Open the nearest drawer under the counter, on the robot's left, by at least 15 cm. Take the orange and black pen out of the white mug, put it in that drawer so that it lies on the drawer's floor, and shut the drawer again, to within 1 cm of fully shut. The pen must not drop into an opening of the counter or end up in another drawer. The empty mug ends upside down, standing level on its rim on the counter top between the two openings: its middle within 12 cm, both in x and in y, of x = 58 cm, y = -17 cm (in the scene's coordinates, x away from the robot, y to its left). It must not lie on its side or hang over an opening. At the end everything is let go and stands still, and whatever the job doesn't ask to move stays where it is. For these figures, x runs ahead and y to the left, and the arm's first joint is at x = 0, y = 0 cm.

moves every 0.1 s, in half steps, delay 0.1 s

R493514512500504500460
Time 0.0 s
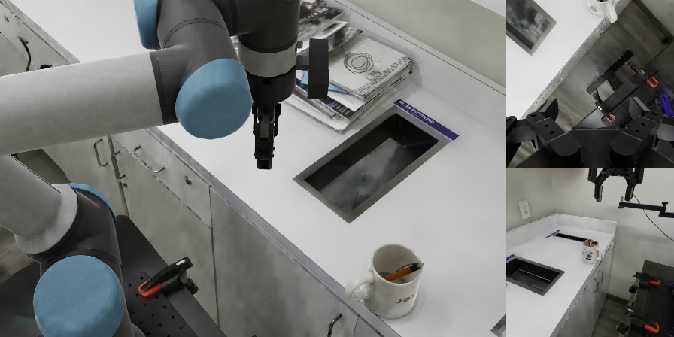C548 R506667412500600502492502400085

R484528526500508500460
R467562556499516502460
R455586577499522502460
R444608594499528502468
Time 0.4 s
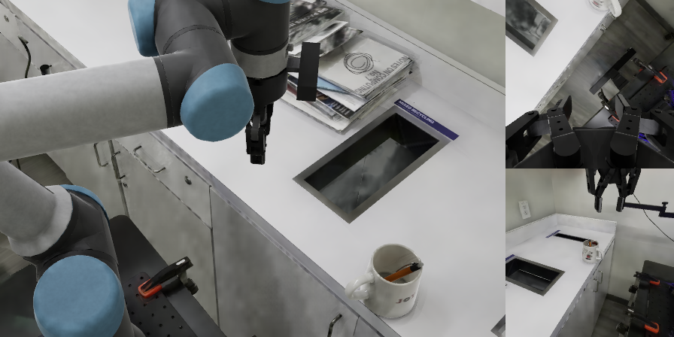C548 R502676421500600502484502401041

R442612597499530502480
R439616597499530502494
R439616597497530503500
R440616596496530502500
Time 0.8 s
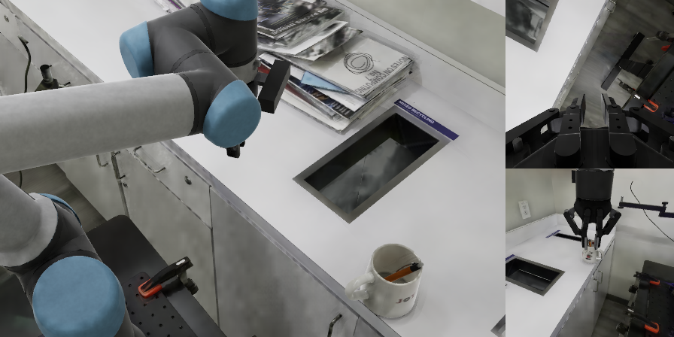C548 R491696439501600502465502406021

R440616596496530502500
R439616594497530500500
R437616596499530502500
R436612592501528498500
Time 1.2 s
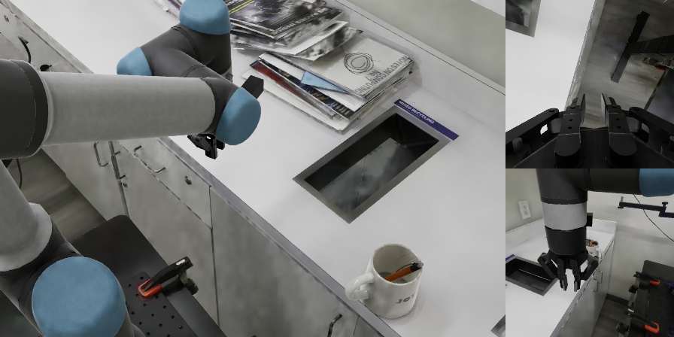C548 R481716457501600501447501415021

R432610589505524497500
R427606583510520490500
R426606582514518489500
R424604577514518486500
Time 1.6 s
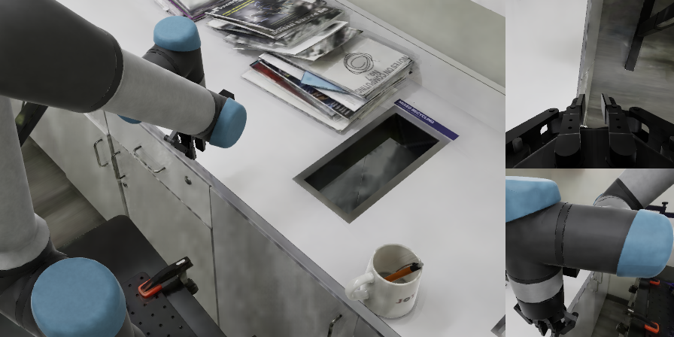C548 R469735474506600507436510424021

R424604577514518486500
R422600573514516486500
R424594572515514484500
R424582562515510479500
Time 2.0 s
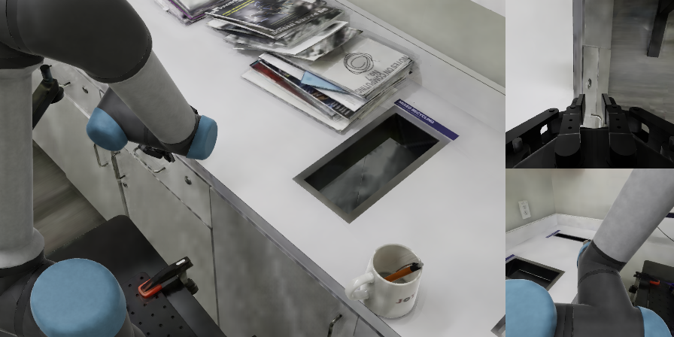C548 R455753489517597516430523432021

R423574553515508476500
R421566547514506473500
R421564547514504473500
R423560543514502473500
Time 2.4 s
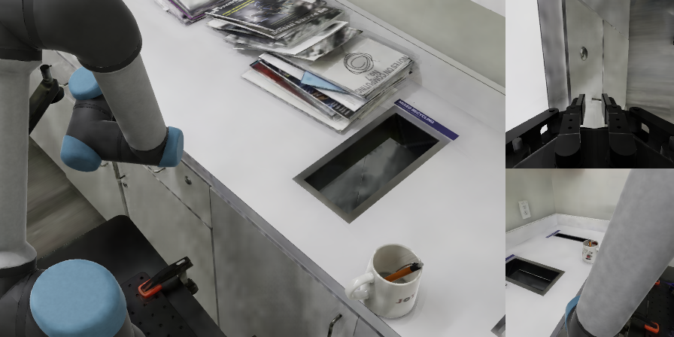C548 R441765499534591525433541439021

R428558542514502473500
R445544530511502480500
R461532520507502485500
R482516506502502494500
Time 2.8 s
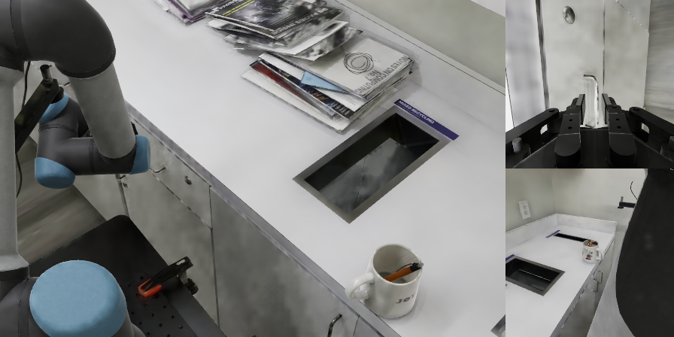C548 R431773506546583531438555443021

R492510501
R500504497
R500504497
R500504497
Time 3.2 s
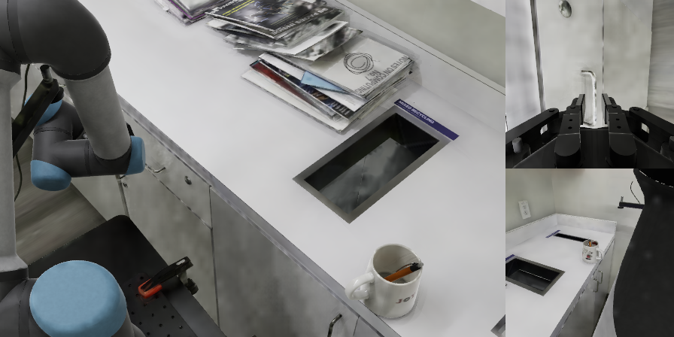C548 R430774506547583531439556444021

R500502497
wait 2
R504510501
R510518503
R520536511
R529546516
R532554518
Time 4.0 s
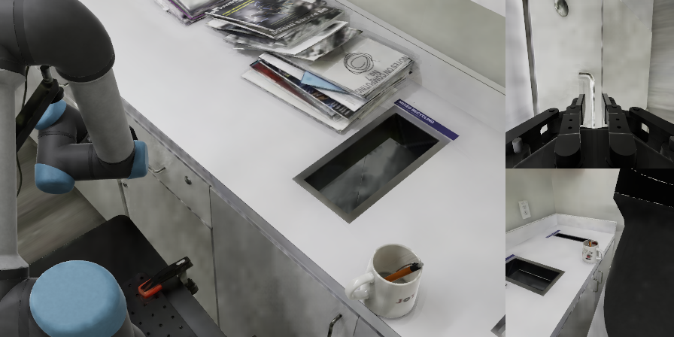C548 R433779508547583531439556444021

R532552518500498500500
R524540515
R520530514
R511516506
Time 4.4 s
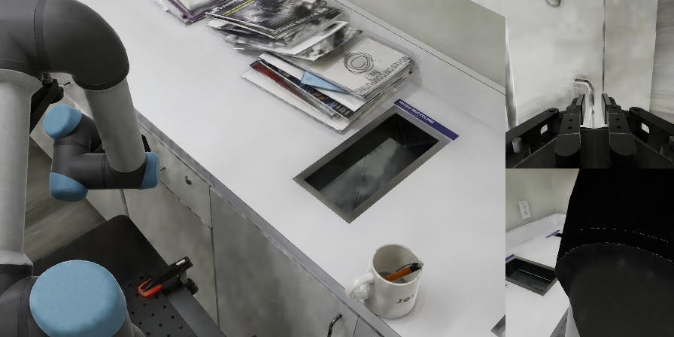C548 R437787510547583531439556443021

R505512504
R495506496
R492504494
R489502488
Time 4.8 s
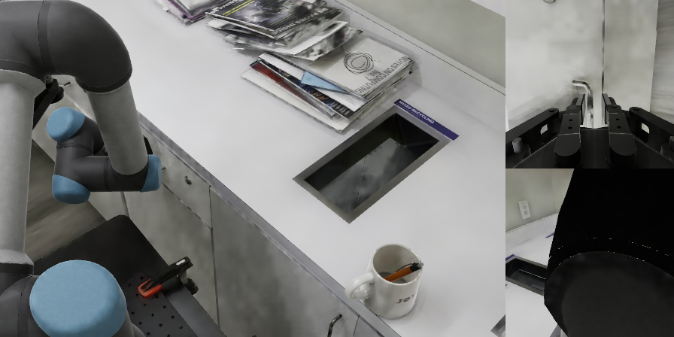C548 R437788510547583531439556443021

R487502487
R480502481500500503495
R475502474499500504495
R462502464497498507491
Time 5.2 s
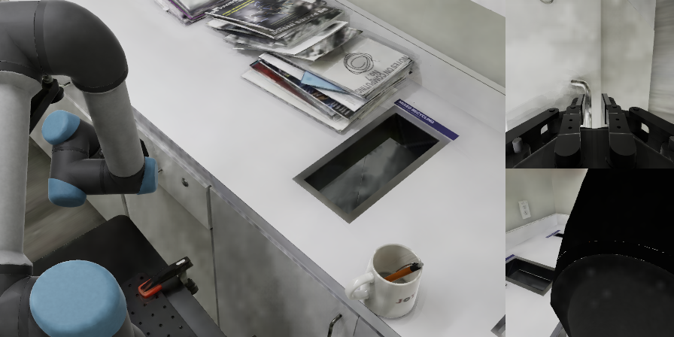C548 R434788507546583532439555444017

R456504456495496509500
R450504454496496512500
R449504451496496512500
R459502462497498510500
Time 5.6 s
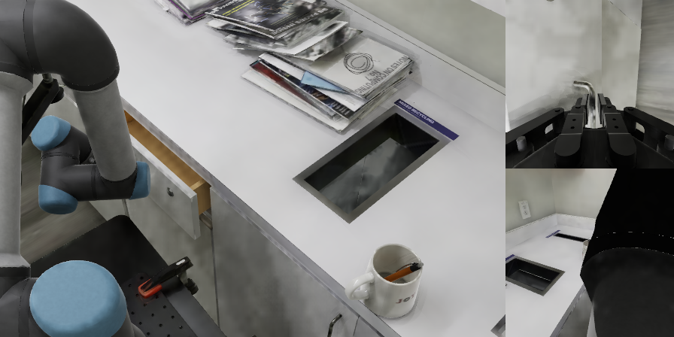C548 R426789500540586531436550442012

R470502470497498507500
R484502487
R491498495
hold
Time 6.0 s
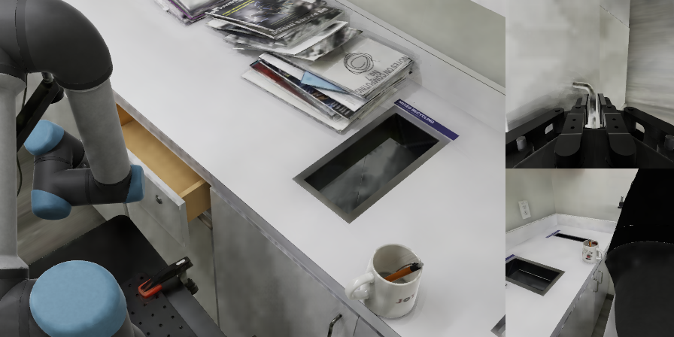C548 R422789496537588530435548440012

hold
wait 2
R497492497500500500507
R497486495500500500507
R497464487499500502506
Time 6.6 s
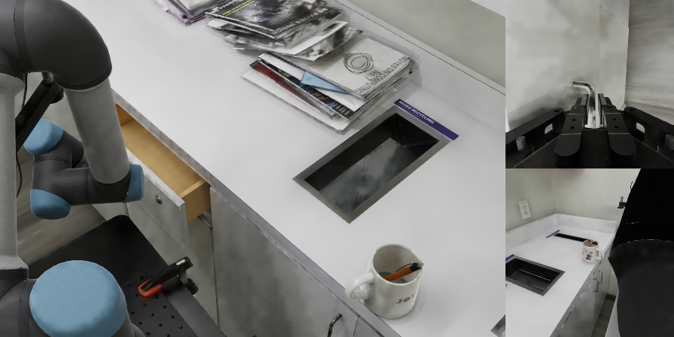C548 R422788496537588529435547440019

R501444483496500505500
R512414476491498514481
R521398474489498520481
R531394474484490520483
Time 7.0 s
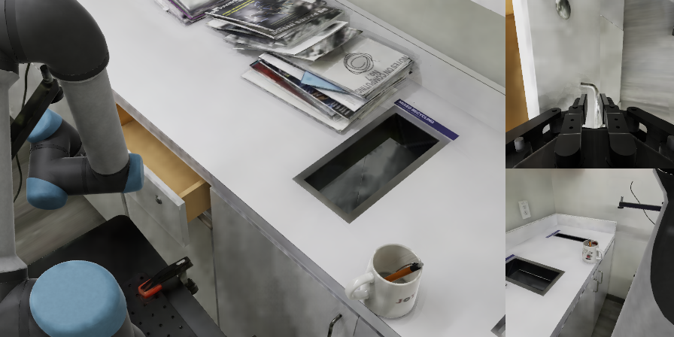C548 R423775491530592525433540437002

R536402478480480518500
R546432491478450508500
R551456500477426500500
R556484510478402490500
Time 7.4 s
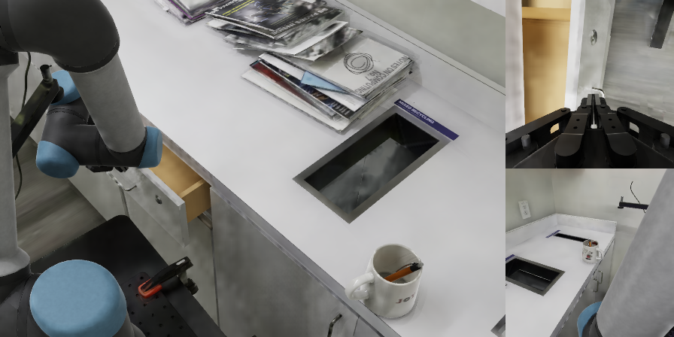C548 R430761489518596519451526417001

R557492513477394487499
R557500515477390487499
R556498517477390487499
R556498517479394488499
